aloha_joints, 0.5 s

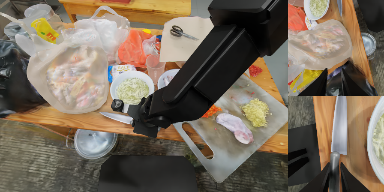R joints 87 180 -45 -126 -103 -41 16, 352 44 30, 8 36 -93, 98 -20 1, 18. L joints 92 -95 -83 122 12 -68 5, 387 352 212, 33 -41 -85, -79 36 -49, 24. Torso joints 112. Base. Camera 218 25 446, 50 0 -87, 1 -100 0
[1.612, -1.659, -1.454, 2.137, 0.211, -1.191, 0.093, 0.24, 1.526, 3.133, -0.790, -2.193, -1.792, -0.723, 0.279, 0.18, 0.112, 0.000, 0.000, 0.000]

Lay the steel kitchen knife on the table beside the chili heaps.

[1.612, -1.659, -1.454, 2.137, 0.211, -1.191, 0.093, 0.26, 1.460, 3.119, -0.846, -2.258, -1.827, -0.733, 0.305, 0.07, 0.112, 0.000, 0.000, 0.000]
